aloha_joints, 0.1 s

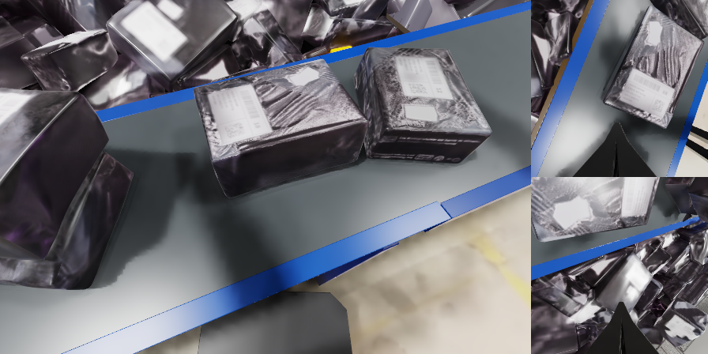R joints -102 20 110 -50 33 -4 -68, 727 -69 315, 1 67 -74, -36 69 62, 0. L joints -63 -142 54 72 126 -23 -62, 657 201 323, 12 -42 -90, -71 -67 22, 0. Torso joints 12. Base. Camera 217 26 469, 50 2 -87, 2 -100 -1
[-1.093, -2.480, 0.936, 1.256, 2.198, -0.399, -1.076, 0.00, -1.780, 0.357, 1.928, -0.870, 0.571, -0.066, -1.192, 0.00, 0.012, 0.000, 0.000, 0.000]

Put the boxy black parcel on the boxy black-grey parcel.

[-1.093, -2.480, 0.936, 1.256, 2.198, -0.399, -1.076, 0.00, -1.780, 0.357, 1.928, -0.870, 0.571, -0.066, -1.192, 0.00, 0.012, 0.001, -0.006, -0.020]
